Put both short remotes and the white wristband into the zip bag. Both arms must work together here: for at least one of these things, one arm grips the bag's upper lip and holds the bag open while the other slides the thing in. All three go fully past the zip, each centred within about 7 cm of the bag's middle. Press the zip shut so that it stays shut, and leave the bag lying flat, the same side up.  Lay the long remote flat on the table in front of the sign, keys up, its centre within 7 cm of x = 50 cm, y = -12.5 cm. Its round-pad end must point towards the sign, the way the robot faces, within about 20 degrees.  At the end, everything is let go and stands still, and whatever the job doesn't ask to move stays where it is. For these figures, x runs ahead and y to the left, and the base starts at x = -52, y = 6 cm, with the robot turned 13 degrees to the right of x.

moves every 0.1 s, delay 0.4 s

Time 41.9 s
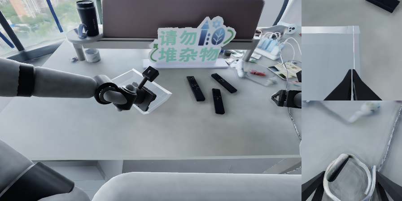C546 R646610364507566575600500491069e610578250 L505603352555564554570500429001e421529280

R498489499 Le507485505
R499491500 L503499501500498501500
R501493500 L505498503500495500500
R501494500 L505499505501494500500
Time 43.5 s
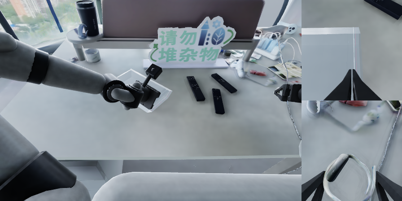C546 R643602364507565576600499491069e611577250 L507602354550564558576501435001e428521285

hold
R485499500500496500500
R470499499500492500500 L500500500
R463501498500490501500 L500501500
R465502497500490501500
R463502498500489501500
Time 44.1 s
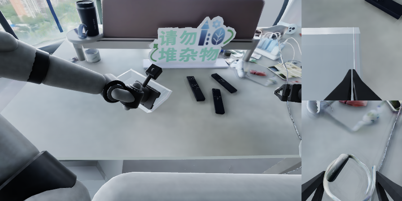C546 R642602364506565576600499492069e610578249 L507602354550564559576501435001e428521286

R463501498500489501500
R463501498499489500500 Le503495502
R462502498499489500500 Le503494502
R462502498499489501500
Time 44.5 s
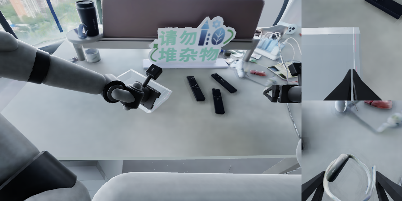C546 R627602363496564577600499506069e610579246 L507602354550564558576501435001e428521286

R462503497499489501500 L501497499
R462502496500489501500 L501498499
R462502496500489501500
R462502496500490501500
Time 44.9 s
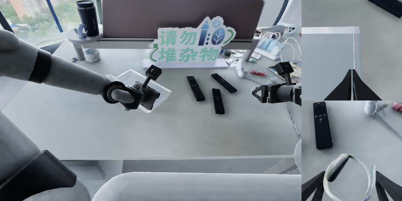C546 R615601363487564576598498518069e610579245 L507603354549564559576501435001e429520286

R461502495500490501500 L500498501
R462501494500490501500
R463502493500490501500
R462502492500490501500
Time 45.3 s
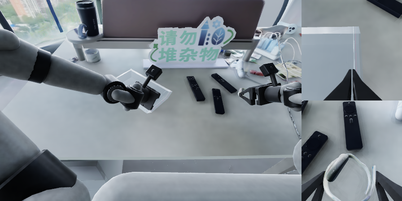C546 R599602361476564573594499533069e611579243 L507602354550564558576501435001e429520286

R463502491499491500500
R464502491500491500500
R465502490500492500500
R467502490500492500500
